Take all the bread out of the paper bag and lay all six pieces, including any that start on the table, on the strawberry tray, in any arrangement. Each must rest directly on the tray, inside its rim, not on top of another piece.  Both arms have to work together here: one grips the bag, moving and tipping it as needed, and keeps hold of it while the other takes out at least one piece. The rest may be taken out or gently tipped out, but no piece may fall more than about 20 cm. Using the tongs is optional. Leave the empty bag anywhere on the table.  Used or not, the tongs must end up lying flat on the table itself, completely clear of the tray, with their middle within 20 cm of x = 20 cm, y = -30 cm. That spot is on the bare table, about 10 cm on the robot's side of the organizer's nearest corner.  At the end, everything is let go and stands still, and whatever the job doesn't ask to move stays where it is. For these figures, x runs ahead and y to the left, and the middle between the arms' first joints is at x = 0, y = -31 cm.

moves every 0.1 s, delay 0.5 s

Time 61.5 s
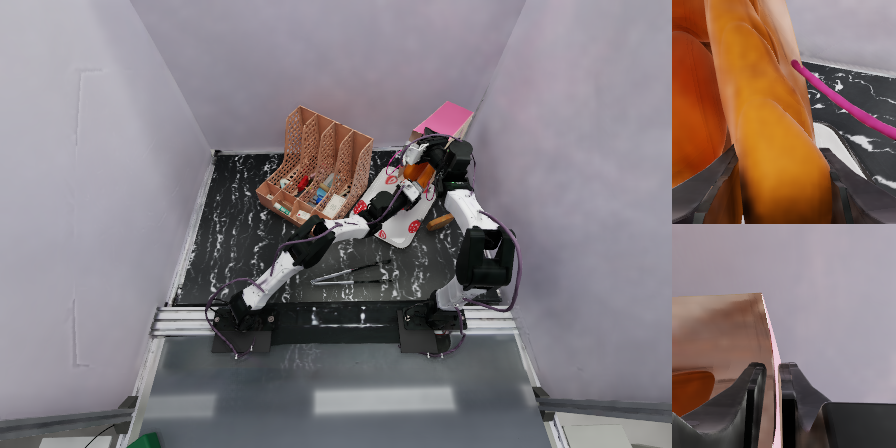C559 R568657427456500590517402509005 L574702407580484558560523423033

L501506499
L500506499
L500505499
L500505499
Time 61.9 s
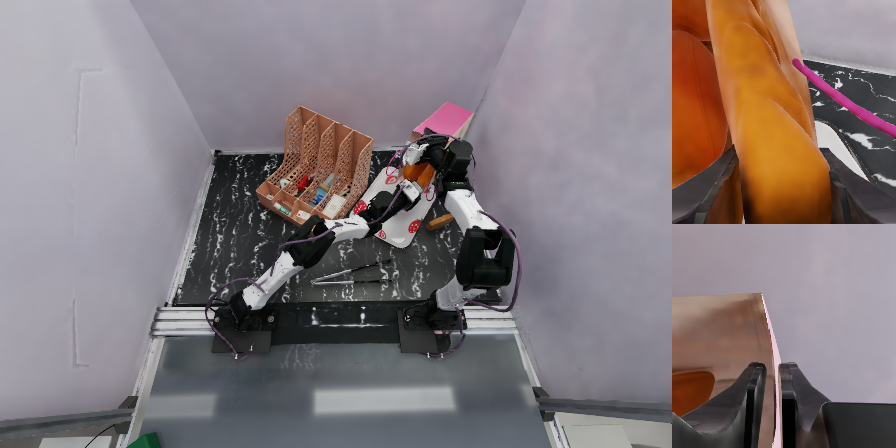C559 R568658427456501590517402509005 L574702407580485558560523423033

R500498500 L500505499
L500505499
L500505499
R499498500 L500505499
R499498500 L500505499
R499498500 L500504499
L500504499
L500504499
R499498500 L500504499
R502499506 L492495490500499499490
R506499512 L483487482502499497490
R507498516501498500496 L478480477503498496490
R514489521505499498496 L475470473503498496490
R522477523509501497496 L474460468503498494490
R522473519511503496496 L480457472504498494490
R527476521511505496496 L480463470501497496490
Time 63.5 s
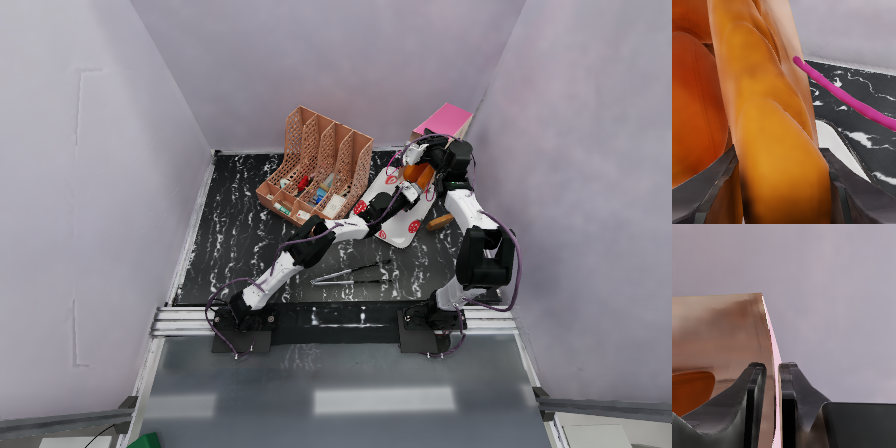C559 R568658427456501590518402510005 L573703407580484558560523423033

R527482522509505496496 L480470469499496497490
R523489521507505496496 L482472472499495497490
R518491515506504496496 L479475476495493498490
R511492507505504496496 L476477482492490498490
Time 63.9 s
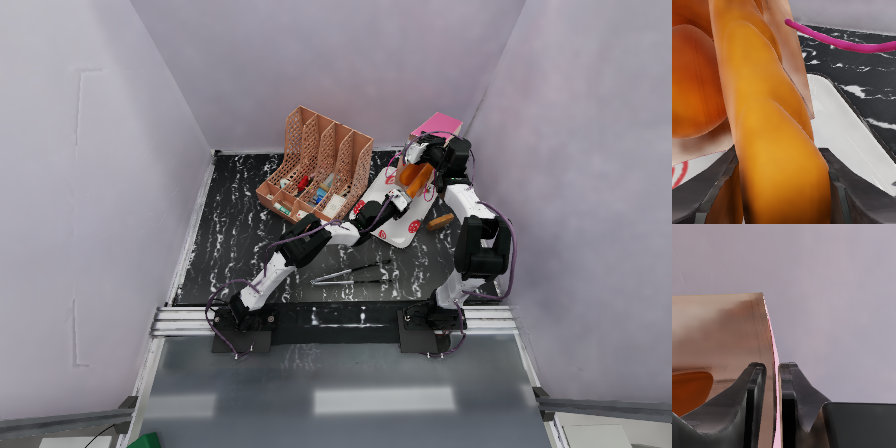C559 R569665433451506587521404519005 L563707400580488559560523423032

R507493504504503496496 L478475489493490498490
R506496504502503497496 L475470502492485497490
R506504503499504498496 L473461515493480494490
R507513503496504498496 L468449522494476492490
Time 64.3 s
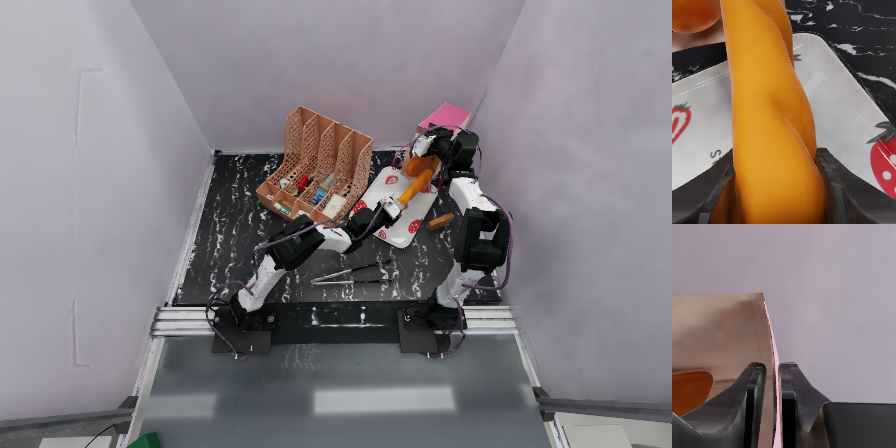C559 R575662438452503588521403514005 L556710393579495561560522424031

R507517503495504499496 L477435521500480488490
R506517503495504499496 L487429518506485486490
R506516503495503500496 L493430517509489486490
R504515502495502501496 L485437521506485488490
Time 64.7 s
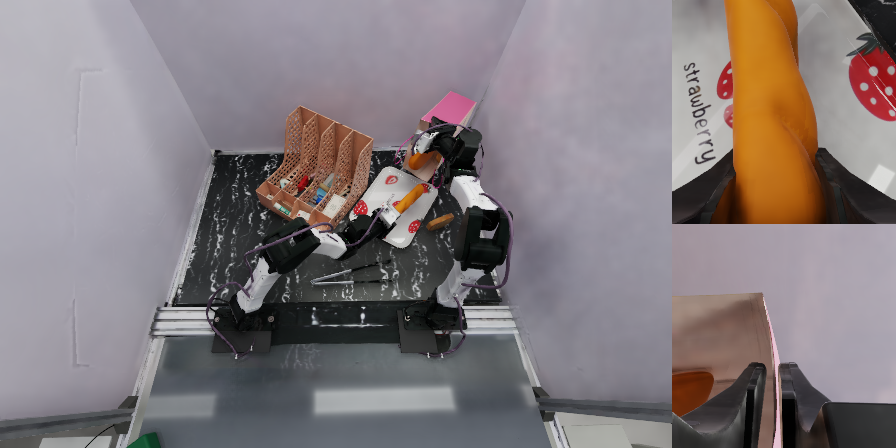C559 R576656439452496588519402506005 L549722386575516564562517423030

R502513502496501501496 L476439526502480489490
R501510501497501501496 L479435526504481488490
R501508501 L485432524507484488490
R500506500 L482437525505482489490
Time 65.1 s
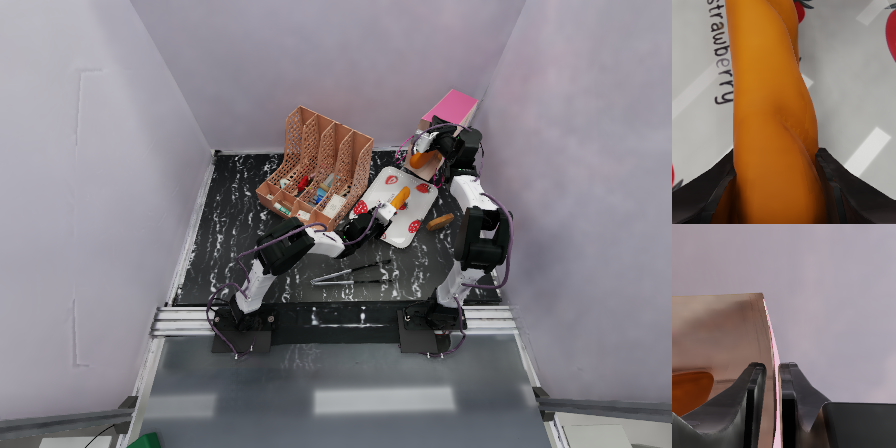C559 R577656439453497588517402506005 L543724387566526570570512430030

R499504500 L479435529503480489490
R499504499 L481435528504481489490
R499503499 L476434533503479489490
L482437528506482490490
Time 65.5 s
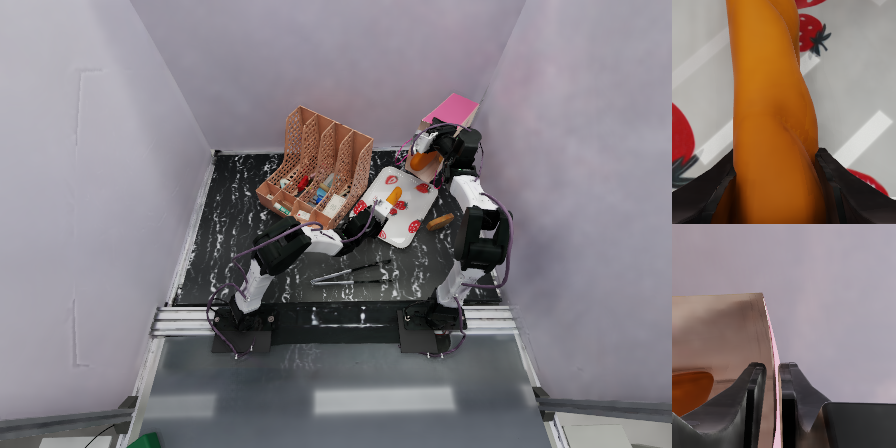C559 R577658440455499589517402508005 L538725389559533574576510436030

L490425531511484485490
R499497500 L494427528513487486490
R499498500 L497428525514489486490
R499497500 L499428523514491486490
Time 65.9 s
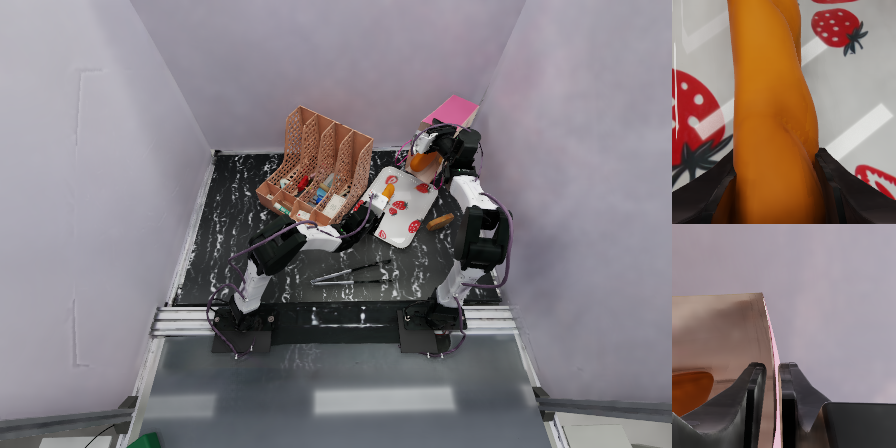C559 R578659440455500589518402509005 L533724391551538577582506443030

R499497500 L501428520515492486490
R499497500 L502428520515492486490
R499497500 L502428520515493487490
R499497500 L503430518514493487490
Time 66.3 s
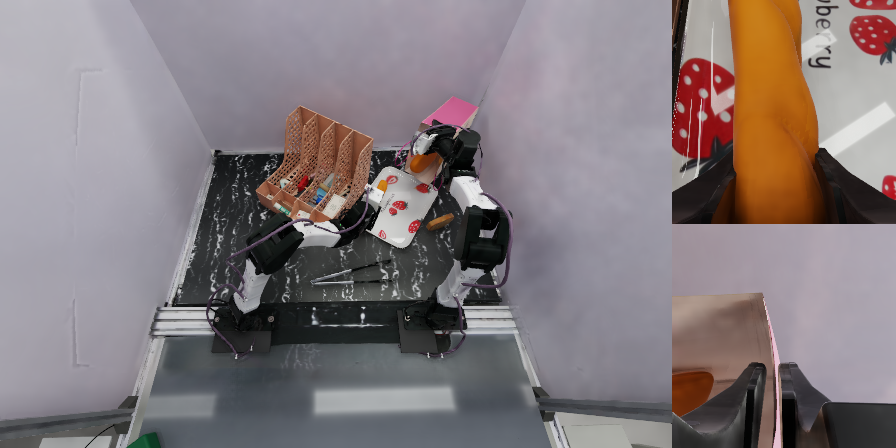C559 R578660440455501589518402510005 L530723395545540580586504450030

R499498500 L504426523516493483490
R499497500 L503443518513495486490
R499498500 L502482512508497491490
L499522506503499497490
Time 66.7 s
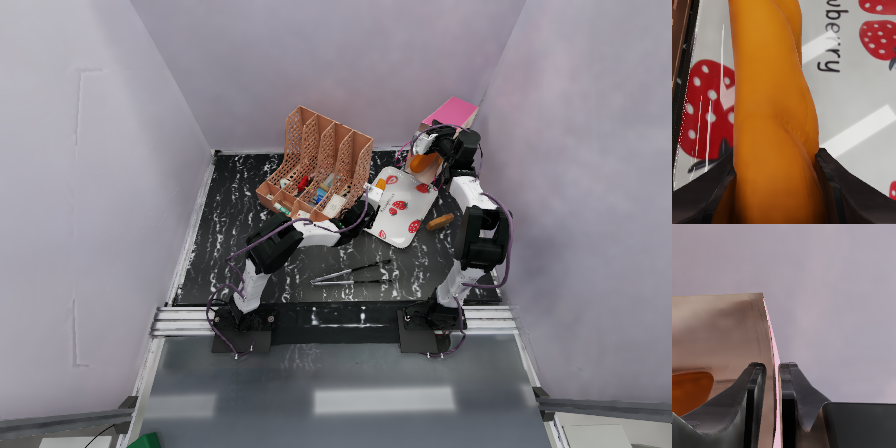C559 R578660440455501589518402510005 L529723395544540581587503451030

L500536501
L499555498498501503490
L498570497495501506490
L497574496494501508490
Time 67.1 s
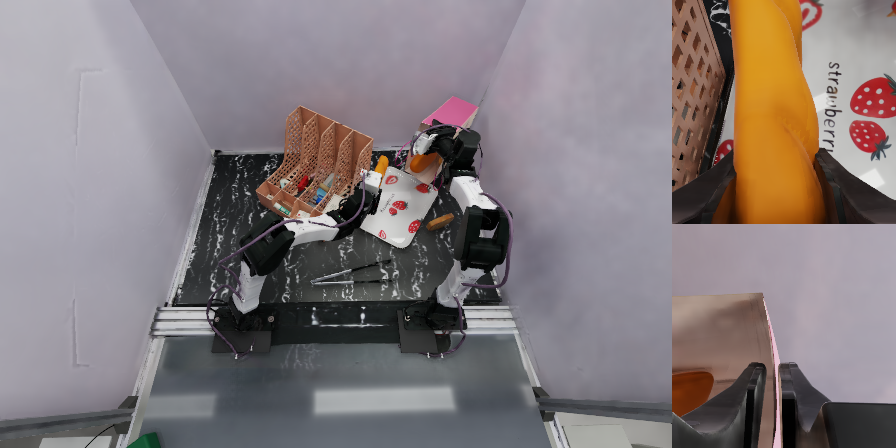C559 R578660440455501589518402509005 L531703402542522588591497458030

L497574495494501508490
L497567495495501506490
L497559495497501505490
L497554495497501504490
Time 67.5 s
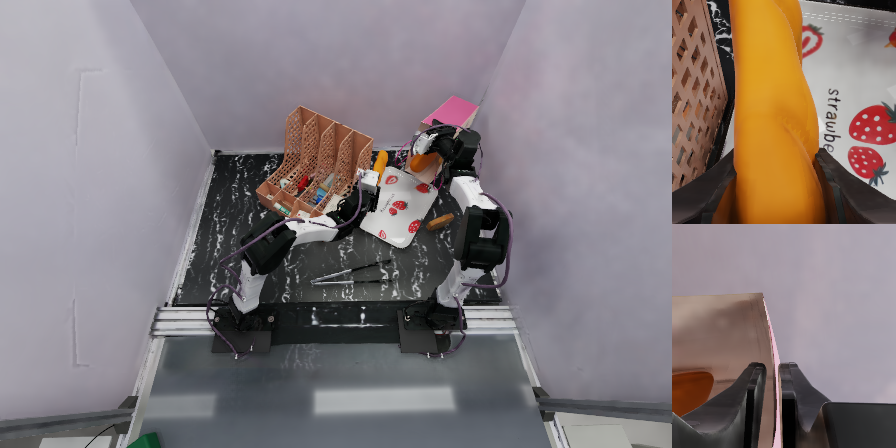C559 R578659440455500589518402509005 L531703404542517589591494459030

L497549494497501504490
L496544493497502504490
L496542493497502505490
L496541492496502505490
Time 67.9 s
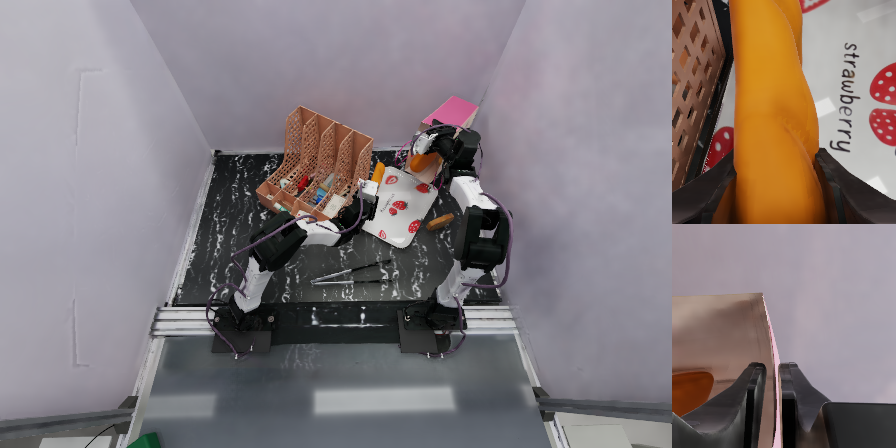C559 R578659440455500589518402509005 L530717403541522589591497459030

L496541492496502505490
L496542492496502506490
L496543491496502506490
L496542491496502506490
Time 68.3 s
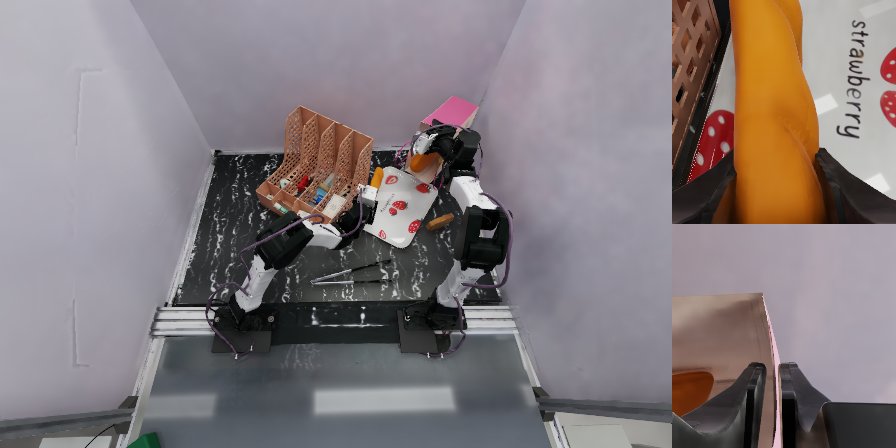C559 R578659440455500589518402509005 L530723403540522589591497459030

L495539491496502505540
L495535491496502505540
L496533491496502505540
L495535491496502506517
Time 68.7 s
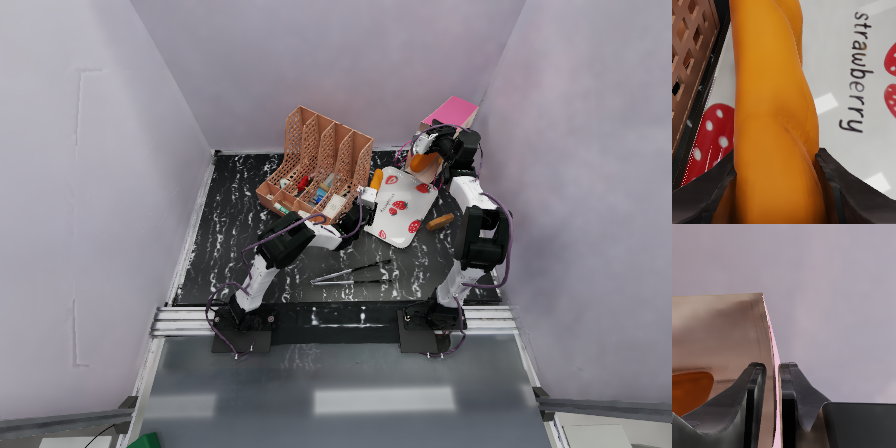C559 R578659440455500589518402509005 L530725403540523589591497459030

L495535491496502506513
L496533491496502506505
L498524493496501504500
L501509496
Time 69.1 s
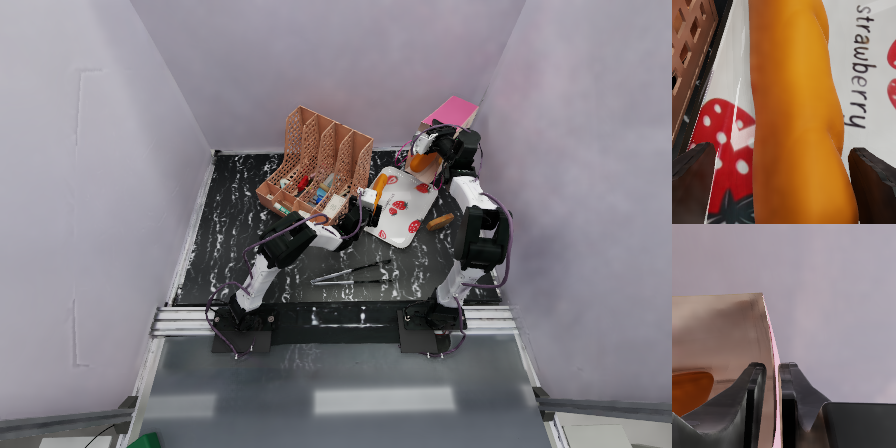C559 R578659440455500589518402509005 L530727403540523589591497459068

L503499498
L503499499
L502499499
L502499499
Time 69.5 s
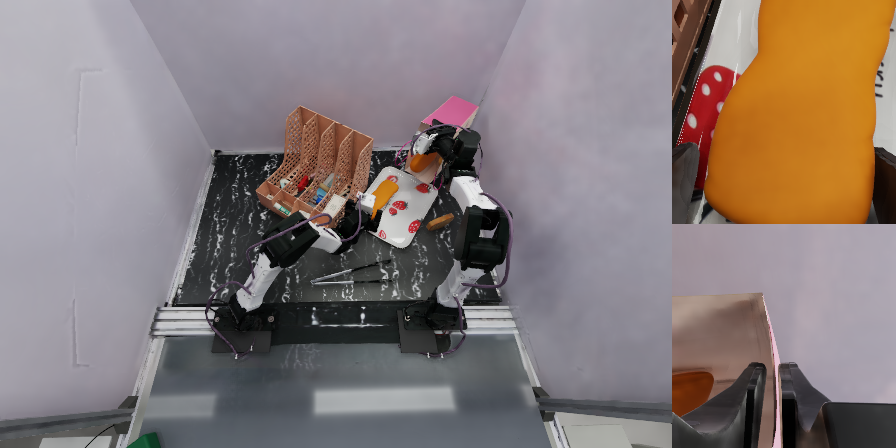C559 R578659440455500589518402509005 L528734402539527588591500459082

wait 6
R493498489504499497496 L499484498500500500506
R486498478508498495496 L498469496499500501506
R486498477508499494496 L497467496500500501505
R483495473508498494496 L499454497503500498500
R482484473510498494496 L503445497506501495500
R483482469511499494496 L504441495508502494500
R487484473509499494496 L504448494507502494500
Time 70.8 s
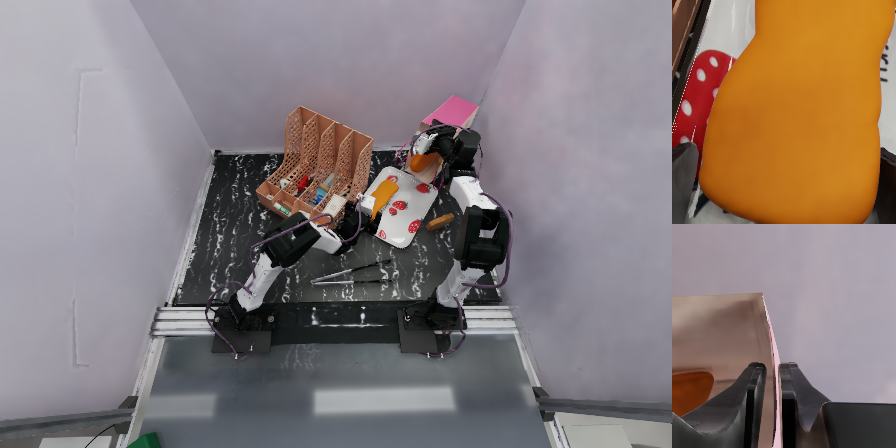C559 R578659440455500589518402509005 L528736401540528587591500459083

R487489474508500494496 L498451485510504493500
R488493475507500494496 L491457476511506492500
R486498472507500494496 L485460468513508492500
R488496476506500495496 L490459474514507491500
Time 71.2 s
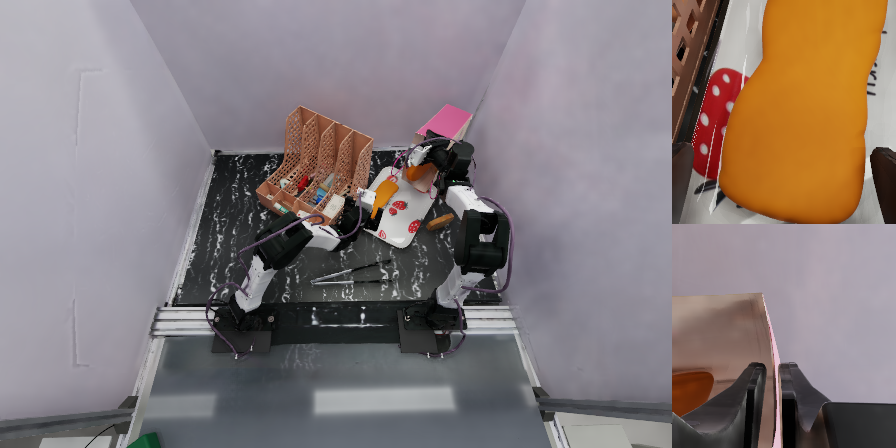C559 R573666434453501588515402509005 L528727400540529587591500459087

R488496476506500495496 L491453474516508489500
R488496475506500495496 L489452472517508488500
R486500472505499495496 L483455465517509489500
R488499476505499496496 L487458472516507490500
